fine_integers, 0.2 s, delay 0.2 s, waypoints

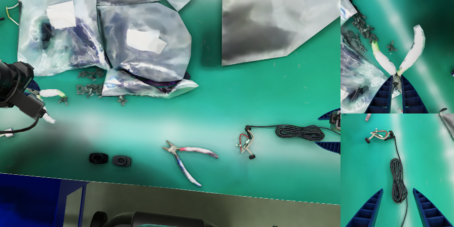R 341 -383 85, 4 52 -86, 100 -9 0, 59. L 376 378 77, 9 -20 -98, -86 49 -18, 15. Camera 181 -5 1040, 17 2 -98, 10 -100 0
34071,-38316,8472,-20062,-18344,-5570,5851,37575,37773,7669,15461,-26923,3373,1530

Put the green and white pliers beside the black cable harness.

34064,-38328,8468,-20058,-18422,-5564,5972,35348,37533,6884,10924,-28713,3244,0
